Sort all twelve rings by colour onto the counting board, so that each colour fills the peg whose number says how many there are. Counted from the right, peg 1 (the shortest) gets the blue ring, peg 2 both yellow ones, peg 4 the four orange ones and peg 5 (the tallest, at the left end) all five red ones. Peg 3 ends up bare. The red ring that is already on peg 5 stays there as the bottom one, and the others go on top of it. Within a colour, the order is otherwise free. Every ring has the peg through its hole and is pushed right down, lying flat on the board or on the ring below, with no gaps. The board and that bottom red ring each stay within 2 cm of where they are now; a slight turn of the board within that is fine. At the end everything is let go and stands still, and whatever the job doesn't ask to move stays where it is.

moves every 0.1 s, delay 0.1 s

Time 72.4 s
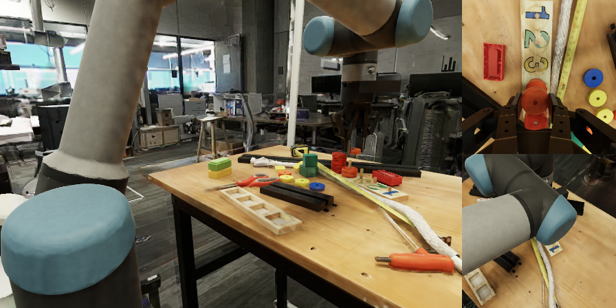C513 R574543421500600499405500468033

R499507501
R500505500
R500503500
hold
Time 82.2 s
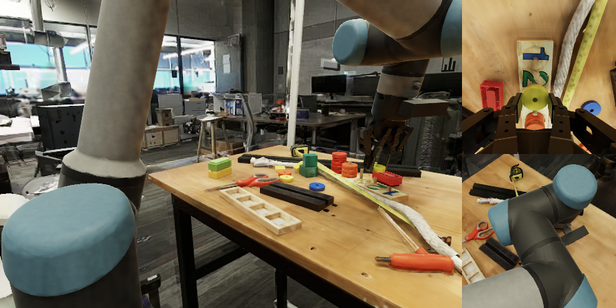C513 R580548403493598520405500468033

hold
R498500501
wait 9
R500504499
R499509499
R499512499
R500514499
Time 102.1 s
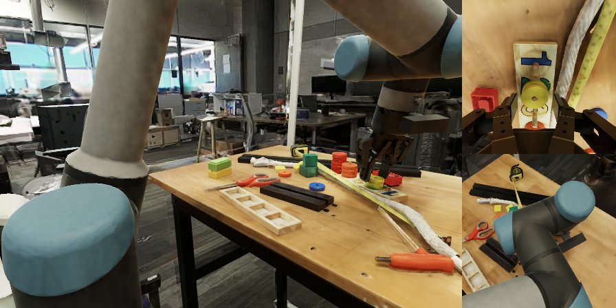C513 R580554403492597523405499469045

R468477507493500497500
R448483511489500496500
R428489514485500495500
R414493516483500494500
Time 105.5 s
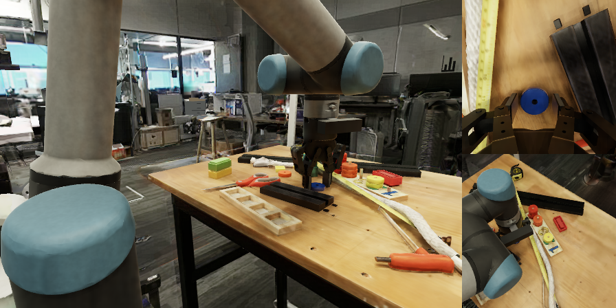C513 R549562409500600501405500469045

R501499500500500500477
R501499500500500500477
hold
R501490500500500500486
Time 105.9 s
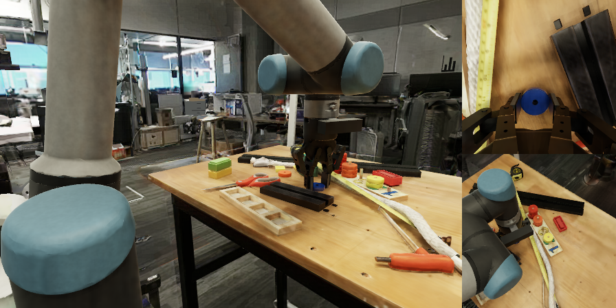C513 R549562408500600501405500469033

R500481500500500500488
R502465500501500500488
R503451500501500500488
R517454494
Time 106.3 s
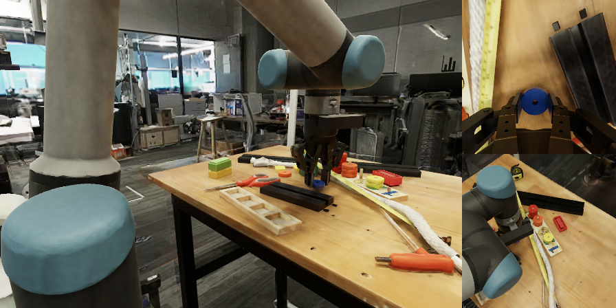C513 R549557408499600501405499469033

R529462488
R553474477
R572484468
R583490463
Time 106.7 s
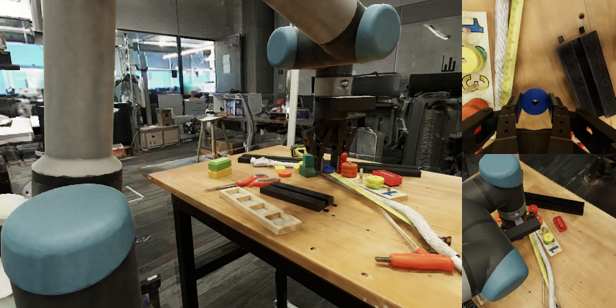C513 R558549404499600502405500469033

R589495460
R576497465
R562498472
R541498481
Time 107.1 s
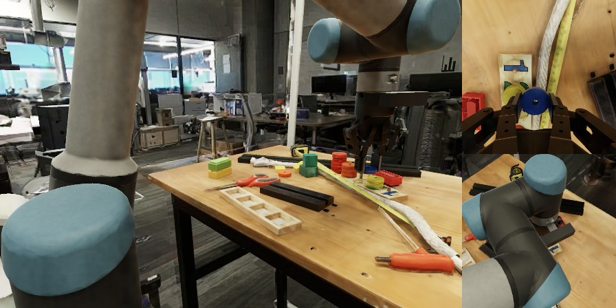C513 R577548395499600502405500469033

R525498489
R514498495
R507498498
R504498500
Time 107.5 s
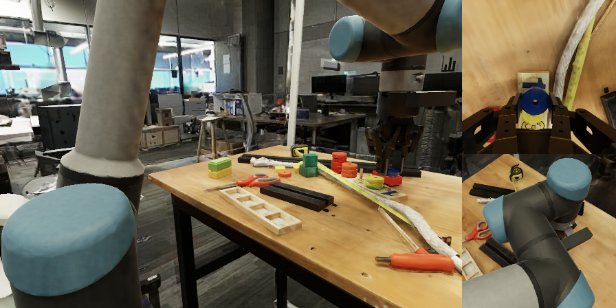C513 R583548392499600502405500469033

R502499501
hold
hold
hold
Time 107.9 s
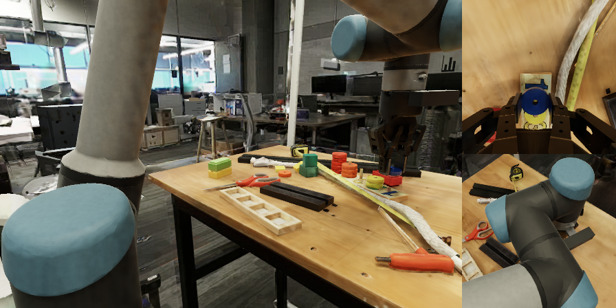C513 R584548393499600502405500469033

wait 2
R497505499
R496511499500501500490
R496517499
R497521499
R498520499
R498518499
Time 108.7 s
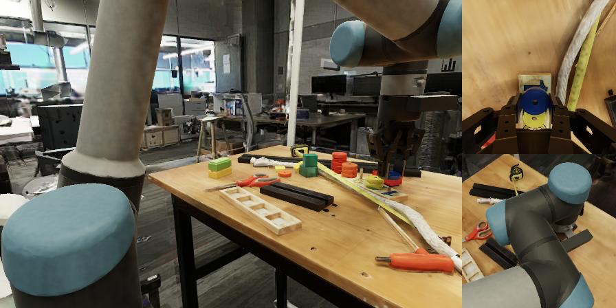C513 R583551392500600502405500469033

R498515499
R498512499
R498510499
R499509499
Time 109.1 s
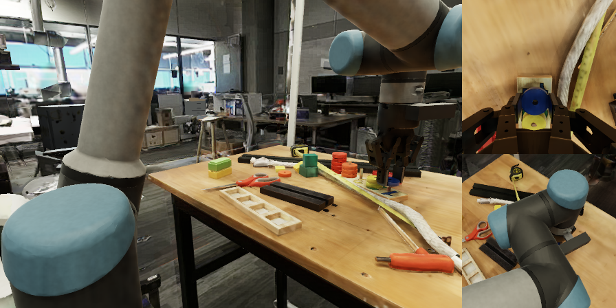C513 R583554392500600502405500469033

R499509499
R499509500
R499509500
R499508500
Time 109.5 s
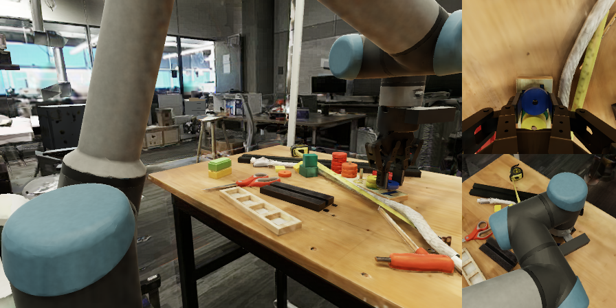C513 R583556392500600502405500469033

R499507500
R499505499
R499504499
R499503499
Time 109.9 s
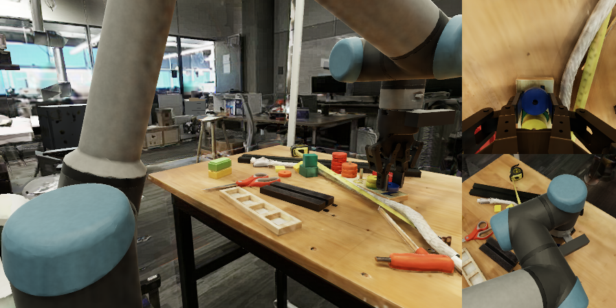C513 R583557392500600502405500469033

R499503499
R499502499
R499502500
hold
hold
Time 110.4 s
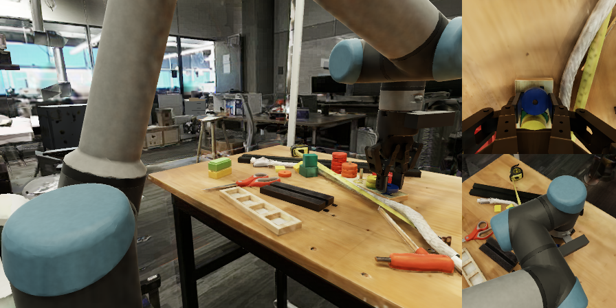C513 R583557392499600502405500469033

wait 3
R500501500
R501503500
R501503500
R501502500
R500501500500500500514
R500500500500500500512
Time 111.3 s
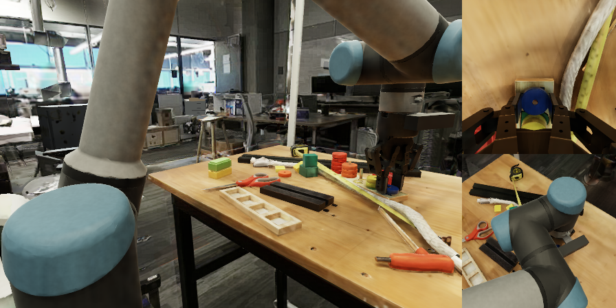C513 R583558392499600502405500469033

R500500500500500500512
R500499500500500500512
R500490500500500500509
R500481500
